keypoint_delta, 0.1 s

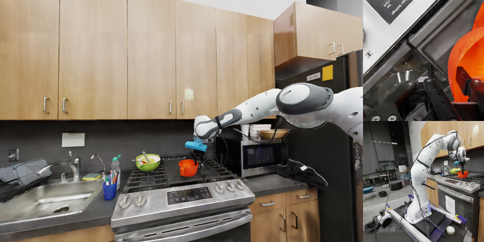R 112 289 796, -5 99 12, -85 -11 52, 36. Camera 605, 0 -3 100, 100 1 0

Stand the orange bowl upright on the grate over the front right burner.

R493504504469496520529503484
